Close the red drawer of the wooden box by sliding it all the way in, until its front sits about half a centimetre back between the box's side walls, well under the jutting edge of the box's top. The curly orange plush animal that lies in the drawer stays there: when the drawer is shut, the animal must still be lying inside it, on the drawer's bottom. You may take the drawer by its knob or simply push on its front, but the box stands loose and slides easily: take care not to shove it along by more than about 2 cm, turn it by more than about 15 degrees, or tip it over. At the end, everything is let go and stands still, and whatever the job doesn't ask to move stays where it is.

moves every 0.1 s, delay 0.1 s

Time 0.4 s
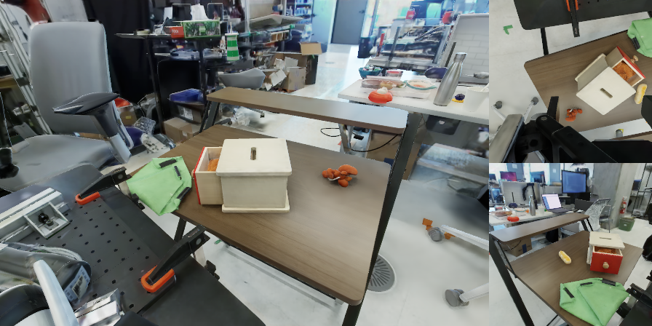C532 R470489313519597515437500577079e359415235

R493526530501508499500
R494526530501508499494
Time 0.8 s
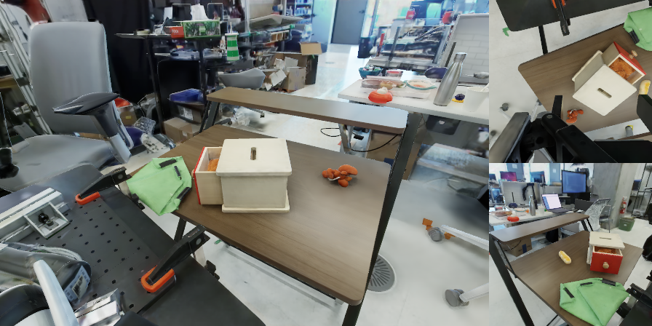C532 R468496320522596514442501582073e360412238

R494526530501508499500
R494528530501508499495
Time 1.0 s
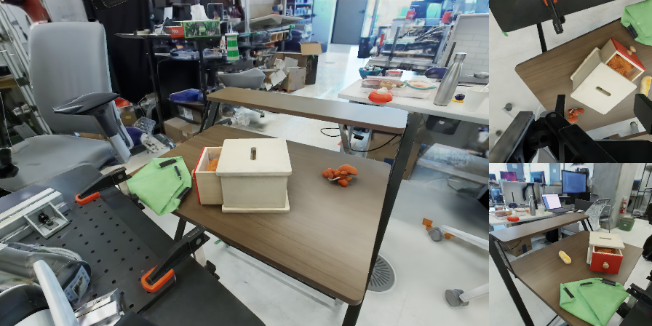C532 R466501326525596513447502585071e362410241

R494530532502509500495
R492534536502510499495
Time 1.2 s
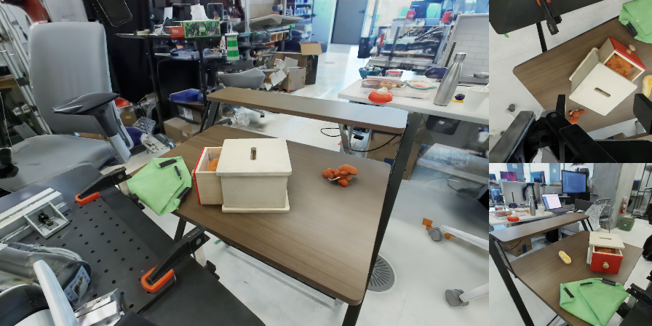C532 R466503328526596513449502586068e364408243

R494528529501508500500
R494530529501508500494
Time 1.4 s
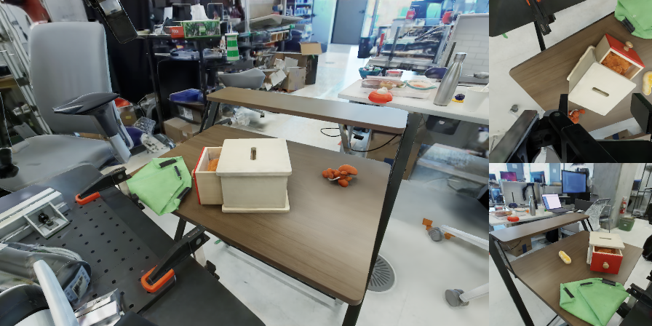C532 R464507332528595512453502588066e366406247

R495531530501509500494
R495536533501511499495
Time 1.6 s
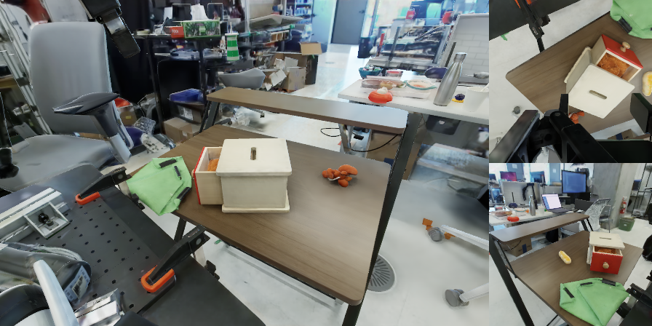C532 R463511336528595512456502590062e369404251

R497529526501509500500
R498532527501509500494
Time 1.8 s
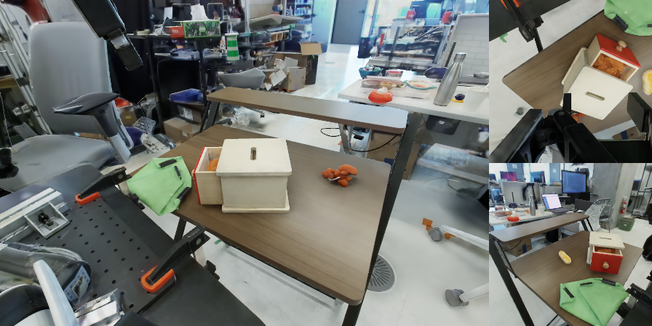C532 R461516340530595511460502592060e371402255

R500533528501509499494
R500536533501510498495
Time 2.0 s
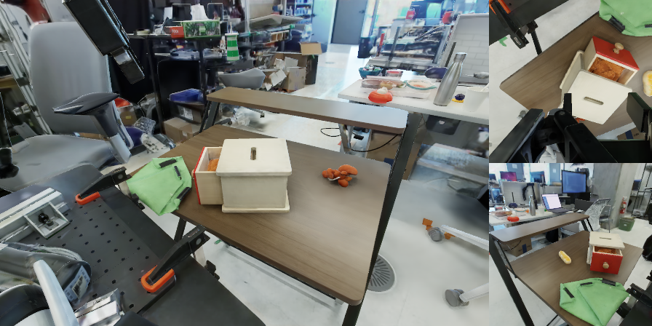C532 R460520343531595510464501593056e373401261

R500530528500508499500
R499532529501508500500
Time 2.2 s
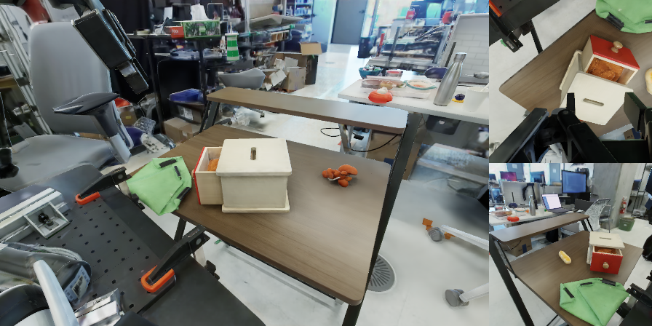C532 R459526347533594508470502595053e377399268

R500534531501508500500
R499539534502509500500
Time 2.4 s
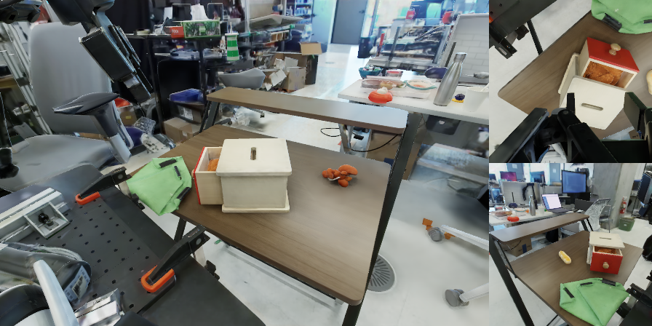C532 R459529349534594507472503596053e379399273

R499532529502507501500
R498534530503508502500
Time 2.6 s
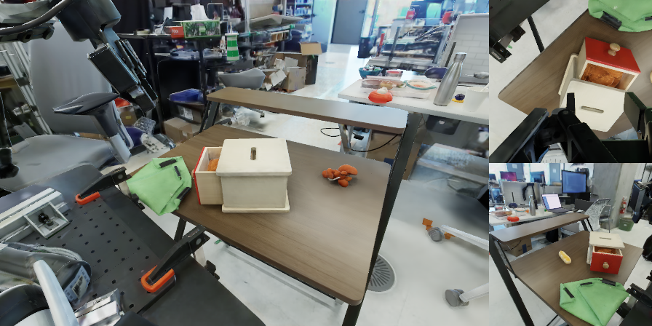C532 R458534352537593505476504597053e383399280

R499535530503509502500
R497537529503509502500e623508500
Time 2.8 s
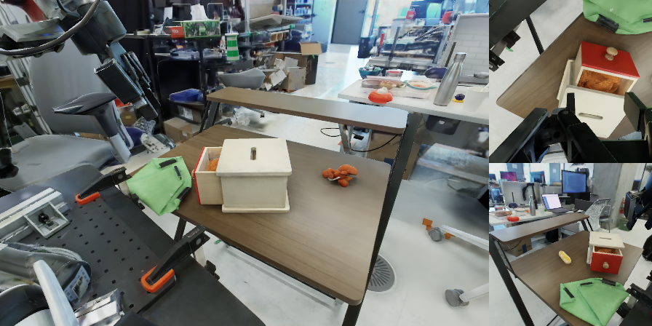C532 R458539355537593503480505598053e388399285

R499530529504508502500e626511488
R501519528505507502500e612512481
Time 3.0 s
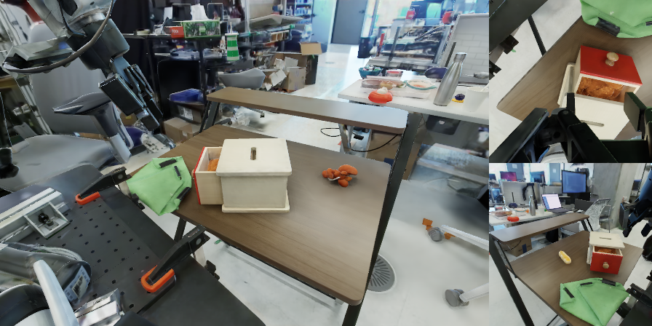C532 R457544356539592501482506598053e397399288

R503525531506509503500e618524484
R502535530505511503500
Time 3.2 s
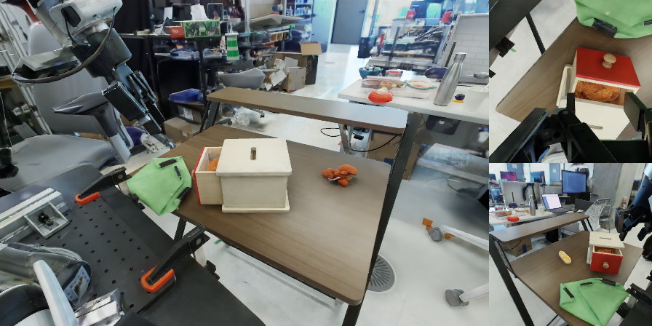C532 R457547359540591502486504599053e413401286

R500544527504511502500
R496541522502508503500
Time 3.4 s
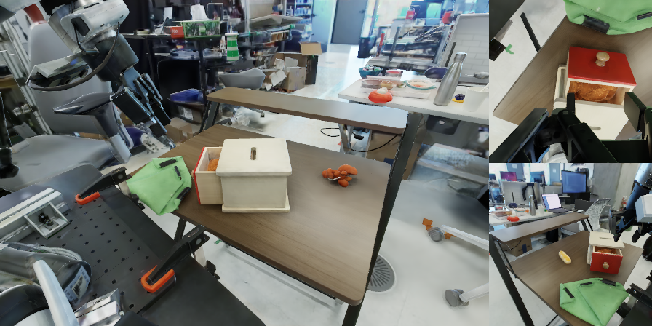C532 R458551362541591502491502600053e426405286

R497540518502507503500
R500535514501507501500
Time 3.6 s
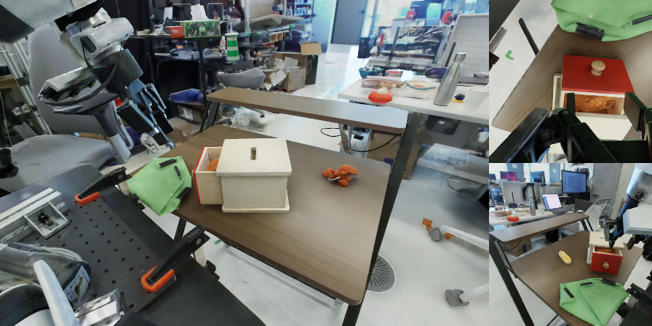C532 R457555364540592501494501600053e434408287

R503530512501506500500
R503526511501505499500
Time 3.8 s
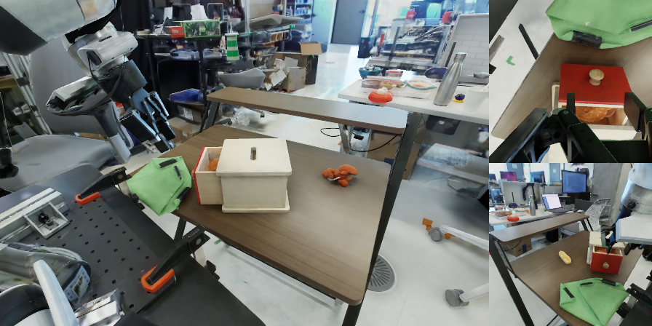C532 R457561365539592500498501600053e441413289

R503522510501504499500
R503519509501504499500
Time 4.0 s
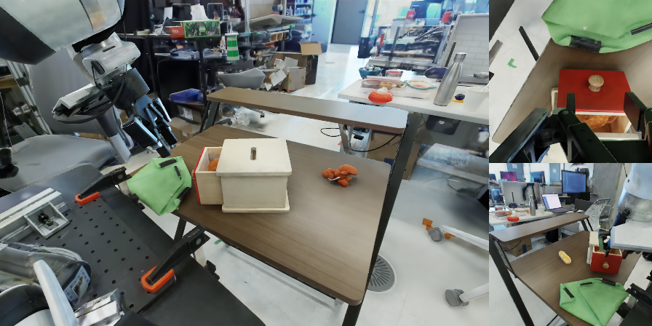C532 R457563366539592500499501600053e443415290

R504516507501503499500
R504515507
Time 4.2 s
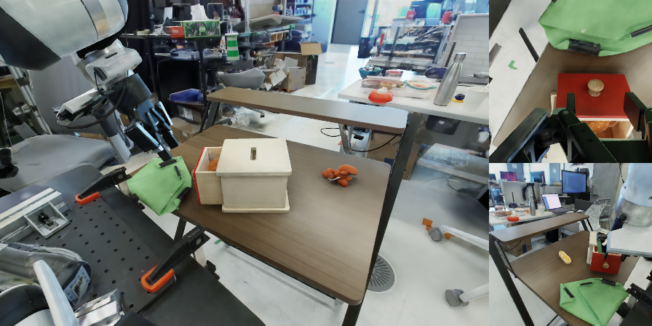C532 R457565366539592499501500600053e445417291

R504514506500502499500
R504514505500503499500e508512511
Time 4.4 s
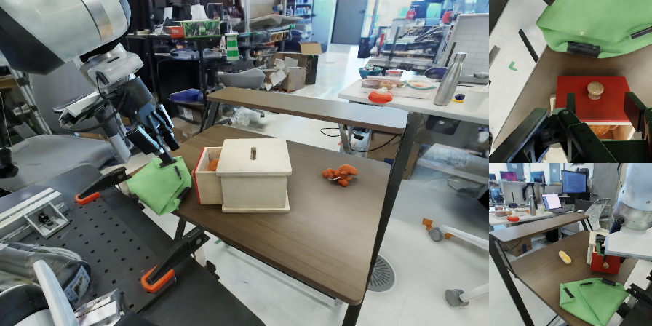C532 R457567367539592499502500600053e447419292

R504512505e507510511
R504509505
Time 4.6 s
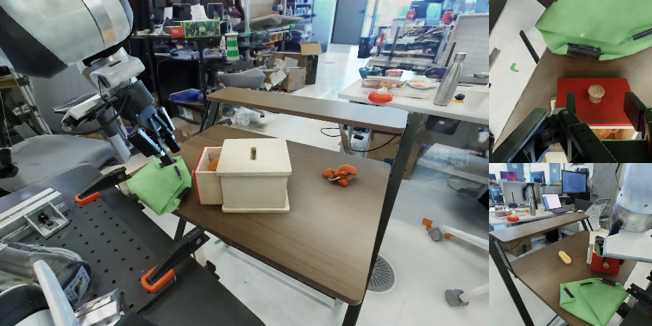C532 R457569367539592498504501600053e448420293

R504505505
R504504505
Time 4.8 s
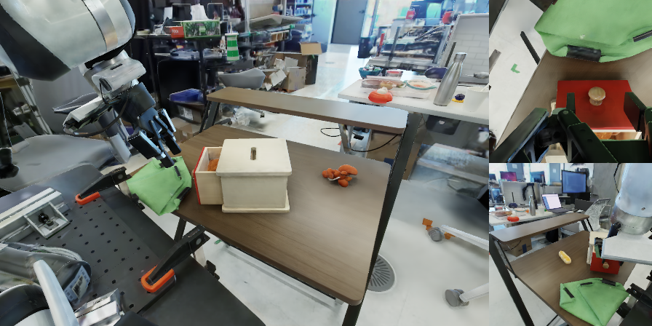C532 R457570367539592498504501600053e448420294

R504503504
R502503504
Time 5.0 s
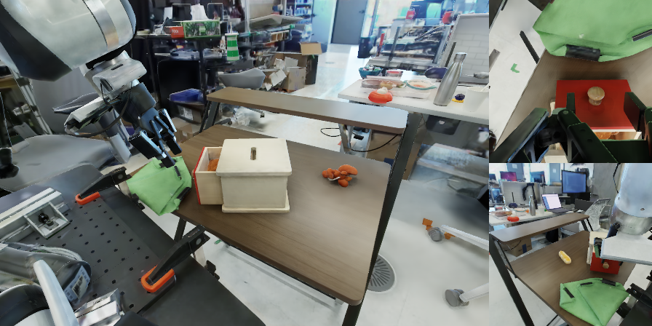C532 R458570367539592498504500600053e448421294

R501502503
R500502502
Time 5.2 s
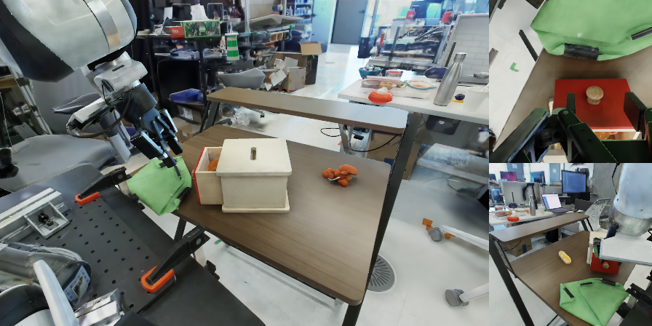C532 R458570368540592498505500600053e449421295

hold
hold
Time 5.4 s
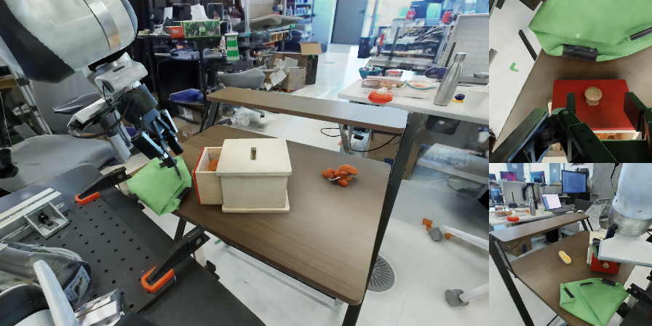C532 R458571368540592498505500600053e449422295

hold
hold
